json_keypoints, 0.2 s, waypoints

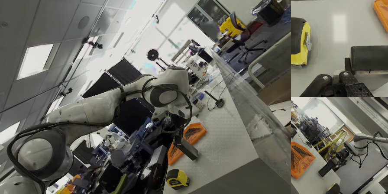R 596 119 103, -31 62 -71, 89 45 0, 48. Camera 236 -531 408, 54 84 -7, 52 -40 -75
{"arm": {"points": [634.1, 43.6, 188.7, 565.9, 103.2, 102.9, 626.7, 133.9, 103.1]}}

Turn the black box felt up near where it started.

{"arm": {"points": [617.3, 69.5, 218.2, 575.4, 121.6, 117.6, 600.2, 134.5, 117.8]}}
